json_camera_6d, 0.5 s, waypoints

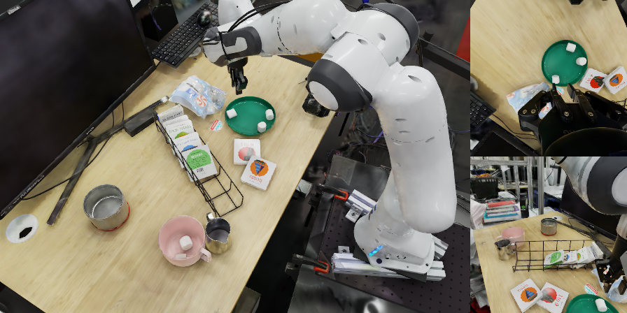R 6 -232 1251, 3 56 83, 35 77 -54, 34. Camera 1030, 1 -58 -82
{"arm": {"position": [0.006, -0.232, 1.251], "rotation": [0.938, -0.301, 0.173, 0.346, 0.770, -0.536], "gripper": 0.034}}

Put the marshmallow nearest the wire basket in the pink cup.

{"arm": {"position": [-0.003, -0.230, 1.252], "rotation": [0.933, -0.292, 0.213, 0.361, 0.764, -0.534], "gripper": 0.033}}
